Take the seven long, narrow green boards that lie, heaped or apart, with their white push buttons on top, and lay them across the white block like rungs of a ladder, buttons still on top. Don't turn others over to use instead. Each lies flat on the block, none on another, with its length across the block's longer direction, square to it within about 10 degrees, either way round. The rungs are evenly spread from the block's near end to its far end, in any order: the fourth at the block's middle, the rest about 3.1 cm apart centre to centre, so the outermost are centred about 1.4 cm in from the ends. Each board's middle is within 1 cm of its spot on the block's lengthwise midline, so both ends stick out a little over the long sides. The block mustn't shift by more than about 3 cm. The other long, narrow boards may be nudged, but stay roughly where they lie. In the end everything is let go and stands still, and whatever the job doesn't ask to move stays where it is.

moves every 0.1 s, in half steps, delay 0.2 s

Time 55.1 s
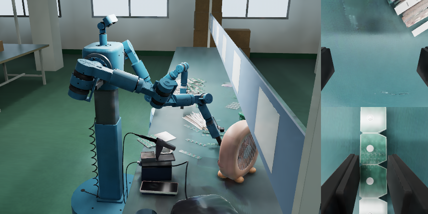C520 R585705665546589496495498400023e494622620 L537696798496600501489501401072e485670810

R470498542493460505500e501498490
R463496550493454505500e502498488
R455496551495450506500e501498483
R448498550495448506500e501498483
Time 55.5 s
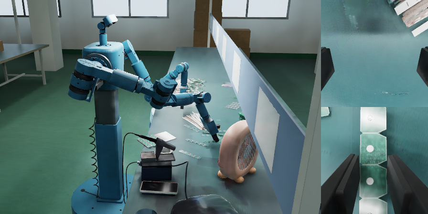C520 R579704675542590506524494403023e494621618 L537696798496600501489501401072e485670810

R440500549495446503500e501498480
R433500548496442505500e501498480
R427500546496440505500e501498483
R421500544496440505500e501498483
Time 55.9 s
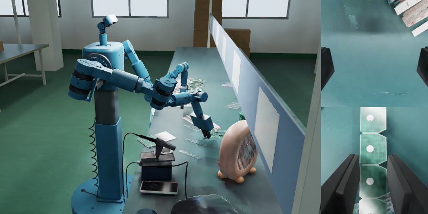C520 R566704686534592518562493422023e494621614 L537696798496600501489501401072e485670810

R414502540496438505500e501496483
R408502535499440504500e501496480
R405500530500440503500e500496479
R403500523502440504500e501496480
